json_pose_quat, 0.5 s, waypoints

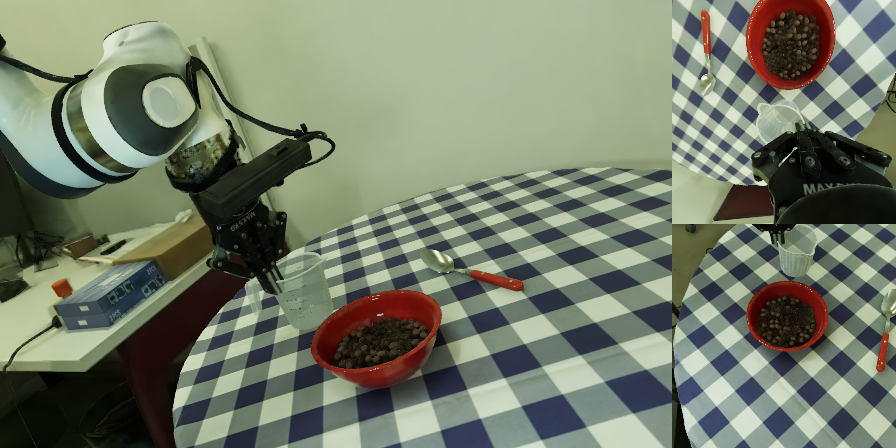R 504 86 113, 11 -2 -99, -98 16 -11, 4. Camera 149 -384 348, 70 65 -30, 56 -76 -32
{"arm": {"position": [0.504, 0.086, 0.113], "rotation": [0.034, -0.648, 0.759, -0.043], "gripper": 0.004}}

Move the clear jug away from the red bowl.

{"arm": {"position": [0.615, 0.095, 0.118], "rotation": [0.026, -0.463, 0.885, -0.048], "gripper": 0.000}}
